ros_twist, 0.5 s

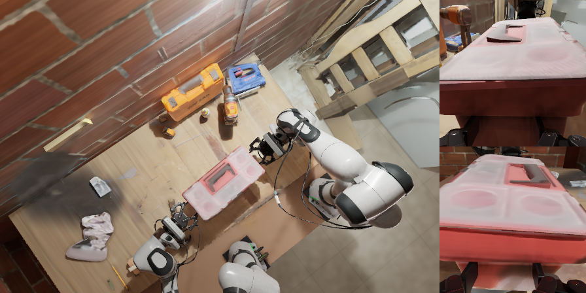R 377 -62 137, -2 92 -40, 100 3 2, 66. L 372 301 146, 11 -92 -38, -99 -13 1, 66. Camera 449 85 1373, 6 -5 -100, -61 -79 0

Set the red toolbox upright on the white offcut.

right_twist: {linear: {x: -0.014, y: -0.018, z: -0.005}, angular: {x: 0.00, y: -0.01, z: 0.02}}
right_gripper: {position: 0.065}
left_twist: {linear: {x: -0.021, y: -0.012, z: -0.003}, angular: {x: 0.01, y: 0.00, z: 0.02}}
left_gripper: {position: 0.066}
